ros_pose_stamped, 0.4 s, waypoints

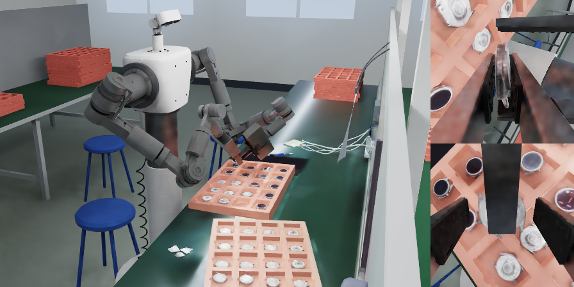R 299 134 125, 29 52 -80, 73 -67 -17, 59. L 299 137 115, -62 -54 -58, -29 -53 80, 10. Camera 851 -1681 888, -32 88 -34, 94 34 0
right_pose: {position: {x: 0.2987, y: 0.1343, z: 0.1246}, orientation: {x: -0.879, y: -0.359, z: -0.246, w: 0.195}}
right_gripper: {position: 0.0587}
left_pose: {position: {x: 0.2992, y: 0.1371, z: 0.1153}, orientation: {x: 0.842, y: -0.281, z: -0.233, w: 0.397}}
left_gripper: {position: 0.0102}

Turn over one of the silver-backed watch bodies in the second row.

right_pose: {position: {x: 0.2987, y: 0.1344, z: 0.1248}, orientation: {x: -0.879, y: -0.359, z: -0.246, w: 0.195}}
right_gripper: {position: 0.0588}
left_pose: {position: {x: 0.2986, y: 0.1358, z: 0.1159}, orientation: {x: 0.668, y: -0.582, z: -0.061, w: 0.459}}
left_gripper: {position: 0.0040}
